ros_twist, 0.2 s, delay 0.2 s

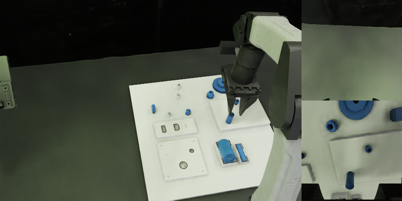R 307 -311 86, 1 3 -100, -18 -98 -3, 27. L 332 253 215, 70 1 -72, 1 -100 0, 73. Camera -107 12 714, 61 -14 -78, -20 -98 2

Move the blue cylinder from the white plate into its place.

right_twist: {linear: {x: 0.019, y: -0.002, z: 0.002}, angular: {x: 0.00, y: -0.02, z: 0.00}}
right_gripper: {position: 0.026}
left_twist: {linear: {x: 0.000, y: 0.000, z: 0.000}, angular: {x: 0.00, y: 0.00, z: 0.00}}
left_gripper: {position: 0.073}
